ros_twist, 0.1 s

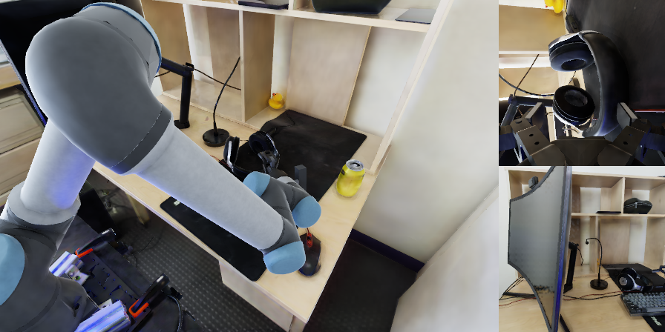R 634 -146 76, 56 78 -28, -18 -21 -96, 85. Camera 98 -471 625, 62 44 -66, 57 -82 -1

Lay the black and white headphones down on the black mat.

twist: {linear: {x: -0.007, y: -0.012, z: 0.202}, angular: {x: -0.32, y: 0.22, z: 0.01}}
gripper: {position: 0.085}
